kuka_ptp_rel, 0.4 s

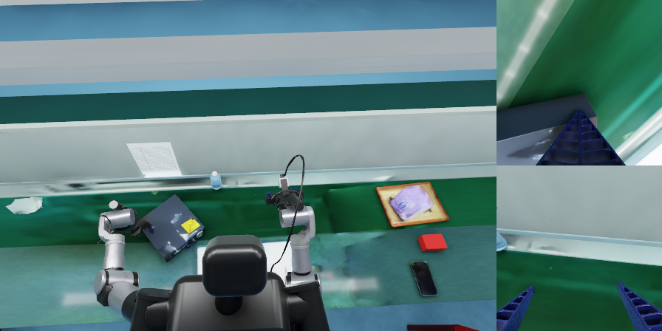R joints -27 -11 -8 -115 -13 81 -93, 533 -225 218, 79 11 -60, 15 -99 1, 103. L joints -31 46 0 -63 43 74 -30, 462 468 53, 27 9 -96, 75 61 26, 0. Camera -139 -49 1429, 56 -2 -83, -5 -100 0

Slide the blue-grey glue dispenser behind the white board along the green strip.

L: PTP_REL {A1 -0.41, A2 -1.54, A3 -0.90, A4 5.67, A5 -0.23, A6 -4.33, A7 2.77}
